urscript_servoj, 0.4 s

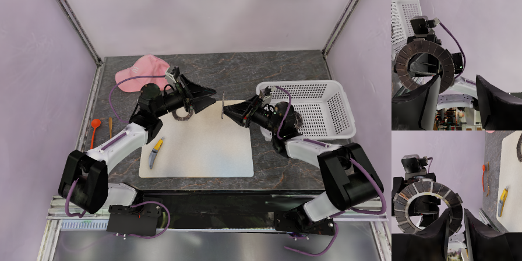R joints 24 92 39 50 -34 86, 324 -14 214, 51 86 -4, 0 -5 -100, 20. L joints -21 77 45 34 39 -87, 313 45 306, 51 -86 3, -7 -1 100, 48. Camera -133 5 945, 44 10 -89, 11 -99 -6
servoj([0.4259, 1.6130, 0.6764, 0.8657, -0.5885, 1.5028]) # right
rq_move(194) # right
servoj([-0.3606, 1.3502, 0.7835, 0.5971, 0.6766, -1.5145]) # left
rq_move(106) # left

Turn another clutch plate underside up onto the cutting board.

servoj([0.4227, 1.6172, 0.6872, 0.9410, -0.6172, 1.4948]) # right
rq_move(255) # right
rq_move(107) # left
